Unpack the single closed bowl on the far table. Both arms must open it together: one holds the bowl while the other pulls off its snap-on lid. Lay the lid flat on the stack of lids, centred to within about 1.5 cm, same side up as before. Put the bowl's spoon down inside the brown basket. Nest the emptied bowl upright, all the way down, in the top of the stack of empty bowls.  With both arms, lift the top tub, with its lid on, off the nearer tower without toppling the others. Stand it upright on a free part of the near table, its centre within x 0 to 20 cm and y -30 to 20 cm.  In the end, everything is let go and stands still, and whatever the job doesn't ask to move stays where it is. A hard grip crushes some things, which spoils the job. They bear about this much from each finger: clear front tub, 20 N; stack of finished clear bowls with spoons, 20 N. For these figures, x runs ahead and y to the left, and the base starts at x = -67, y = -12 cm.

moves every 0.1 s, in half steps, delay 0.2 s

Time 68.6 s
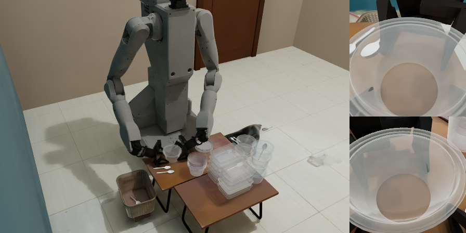C535 R488832615590542512513501401089e403749691 L497832619418542462457500591088e560755733 E500560

L503496499
L501496498
hold
R476490498 L522488510
R452482497 L544480519
R438468501 L561468526
R427462497 L571468533
R446434499 L552440530
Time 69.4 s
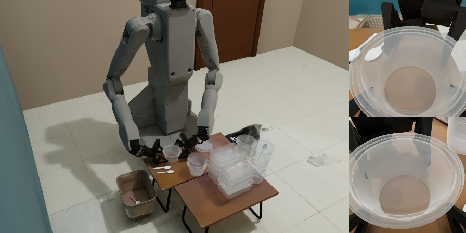C535 R483829614591541512513500401089e399747693 L502827620418541461458500591088e564754736 E500560

R469412499 L531412519
R480396499 L518394509
R479398500 L514394508
R485440503 L510438507
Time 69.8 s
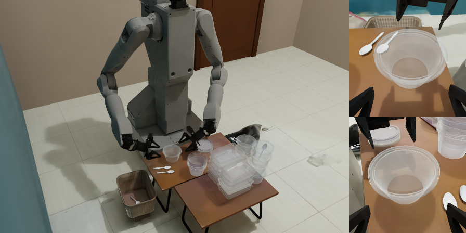C535 R475811613591541511512500401089e389741696 L510810624418542461457500590088e573752745 E500560

R494480508 L507480508
R496502507 L505504507
R502500505 L499502506
hold
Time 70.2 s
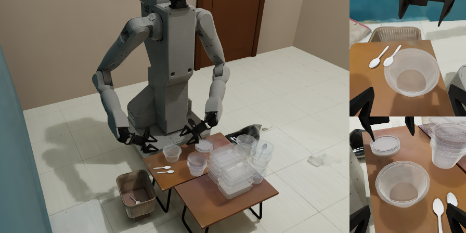C535 R473805612590542511513499401089e384738697 L511804624418542461457501590088e576751748 E500560

hold
hold
hold
hold
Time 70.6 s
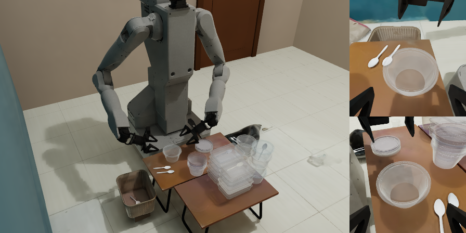C535 R473805612590542511513500401089e384738697 L511805624418542461457500591088e576751748 E500560

hold
hold
hold
hold
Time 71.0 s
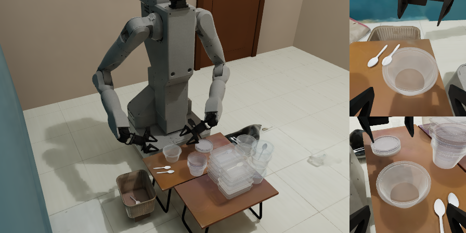C535 R473805612590542511513500401089e384738697 L511805625418542461458500591088e576751748 E500560

hold
hold
hold
hold
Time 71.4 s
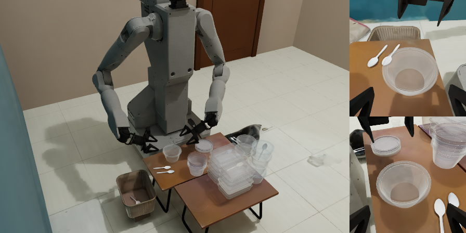C535 R473805612590542511513500401089e384738697 L511805625418542461458500591088e576751748 E500560

done
